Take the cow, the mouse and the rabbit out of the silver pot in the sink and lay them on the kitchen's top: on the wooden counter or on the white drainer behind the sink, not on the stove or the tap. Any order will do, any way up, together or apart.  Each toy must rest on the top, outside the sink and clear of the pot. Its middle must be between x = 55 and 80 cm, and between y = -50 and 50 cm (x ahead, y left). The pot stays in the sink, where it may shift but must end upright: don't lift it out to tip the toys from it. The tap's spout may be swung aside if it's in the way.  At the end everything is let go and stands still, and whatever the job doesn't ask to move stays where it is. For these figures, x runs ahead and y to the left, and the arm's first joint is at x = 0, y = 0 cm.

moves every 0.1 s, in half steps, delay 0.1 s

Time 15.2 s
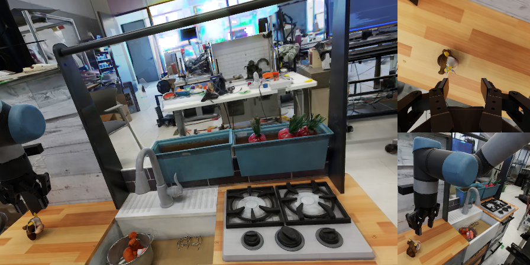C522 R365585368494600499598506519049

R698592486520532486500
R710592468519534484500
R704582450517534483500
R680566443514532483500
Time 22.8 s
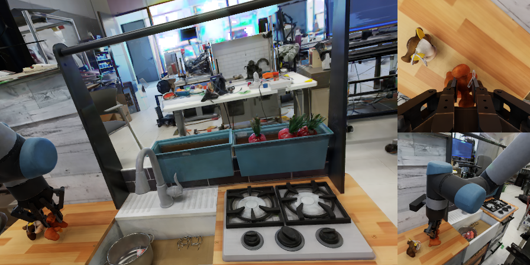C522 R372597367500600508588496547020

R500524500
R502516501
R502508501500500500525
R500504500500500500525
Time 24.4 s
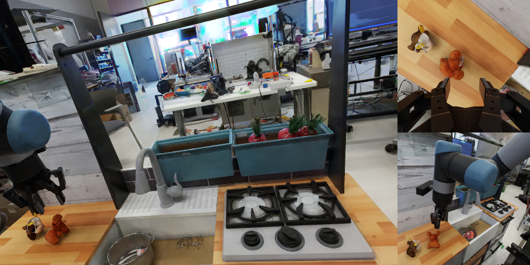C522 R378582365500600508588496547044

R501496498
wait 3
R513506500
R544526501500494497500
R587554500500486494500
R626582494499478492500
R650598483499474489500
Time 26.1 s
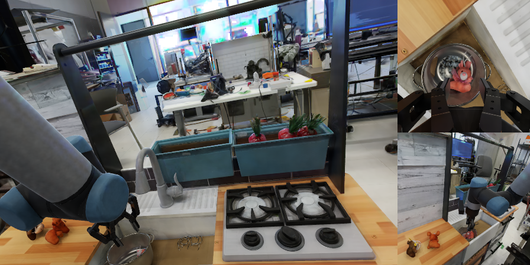C522 R427611357510599507569488571044

R500506497
R500504500
R501504498
R500504500
hold
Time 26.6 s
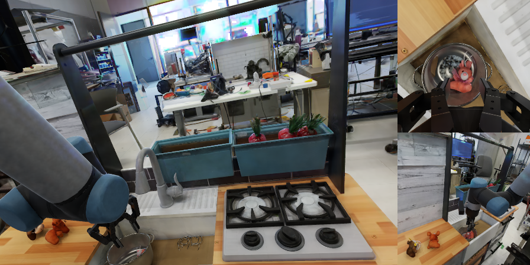C522 R427612356510599506569489571044

hold
hold
hold
R498510499501506498487
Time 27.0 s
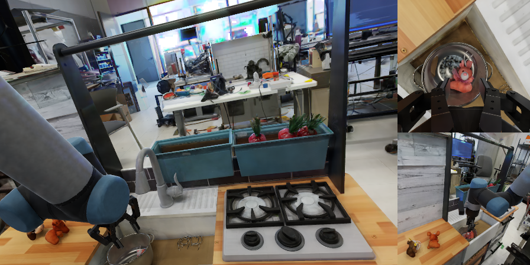C522 R427612356510599506569489571044

R498520496501512496487
R500530497501510496487
R500530500
R500530503
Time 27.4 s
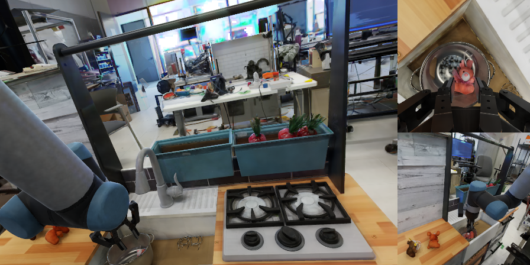C522 R428616356512599506572487568031

R502530501
R503530503
R503530503
R505530504
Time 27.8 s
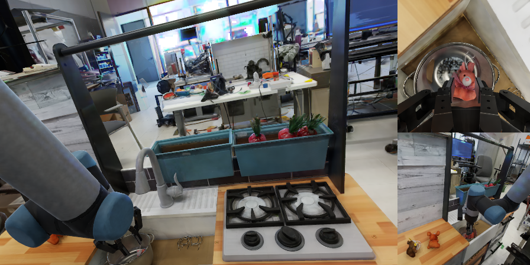C522 R428621356512599506572487568031

R506530502
R506530502
R506528502
R504524501
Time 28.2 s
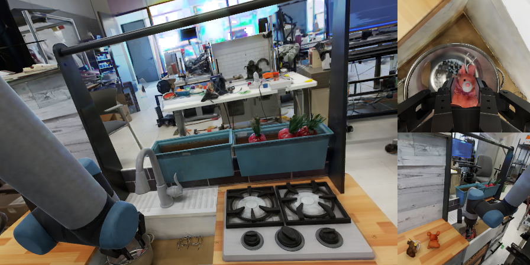C522 R428626356512599506572487568031

R504520501
R503514503
R503512503
R502506501500500500469
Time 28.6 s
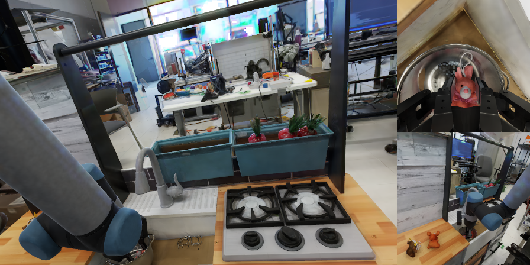C522 R429630357512599506572487568031

R501502498500500500469
R503500500500500500469
R502500501500500500478
R502500501500500500478
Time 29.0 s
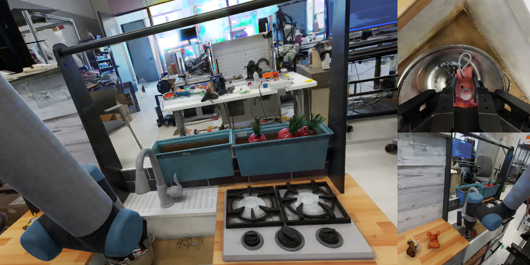C522 R429630357512599506572487568022

R500500500500502500478
hold
hold
hold
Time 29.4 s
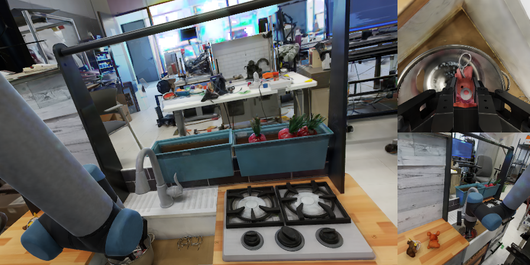C522 R429630357512599506573487567022

hold
R498484499
R497470500
R494444500
R492428504
R483400504
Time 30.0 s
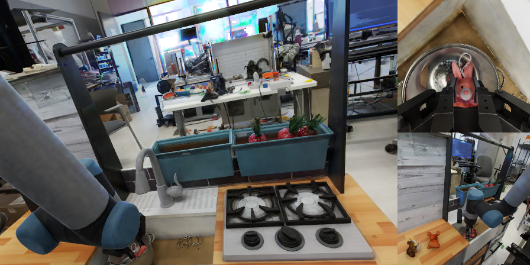C522 R429625357512599506573487567022

R475386505
R451382508
R433392511
R447432510
